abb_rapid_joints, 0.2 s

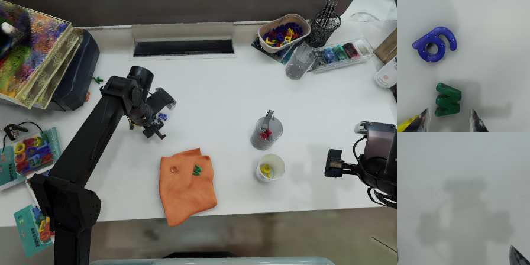R joints -11 70 64 -53 -1 -1, 298 -360 168, 49 -9 -87, -19 -98 0, 88. L joints -16 141 130 -71 3 34, 476 138 32, 8 -9 -99, -78 -62 0, 34. Camera 158 11 755, 37 -3 -93, -6 -100 0
T_ROB_R: MoveAbsJ [-11.3,69.6,64.3,-53.4,-1.1,-0.7], vmax, fine, tool0;
T_ROB_R: g_MoveTo 87.5;
T_ROB_L: MoveAbsJ [-15.9,141.1,129.7,-71.4,2.6,33.6], vmax, fine, tool0;
T_ROB_L: g_MoveTo 34.1;

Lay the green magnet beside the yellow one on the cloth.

T_ROB_R: g_MoveTo 87.3;
T_ROB_L: MoveAbsJ [-15.8,141.3,128.5,-69.3,3.2,34.4], vmax, fine, tool0;
T_ROB_L: g_MoveTo 35.0;
